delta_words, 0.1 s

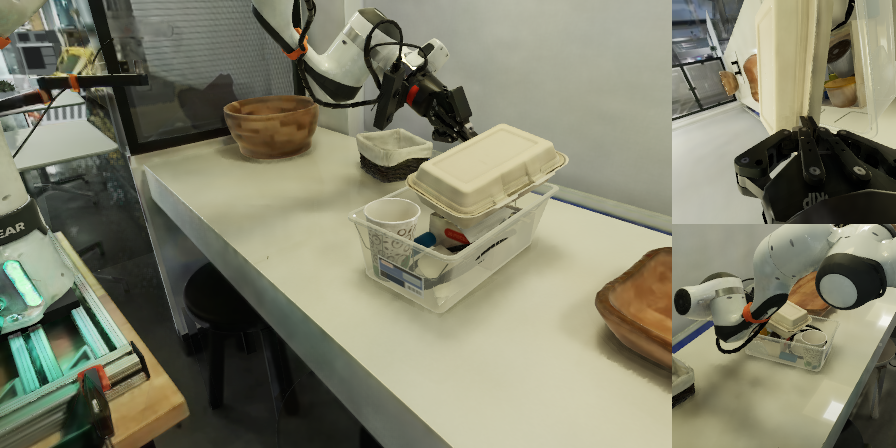R 243 229 757, 52 49 -70, -9 85 52, 6. Camera 407, -2 46 89, 100 5 0

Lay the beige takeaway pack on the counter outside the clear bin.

R left 8 up 48 away 6 tipnear 1 cw 1 tipleft 1 close 6
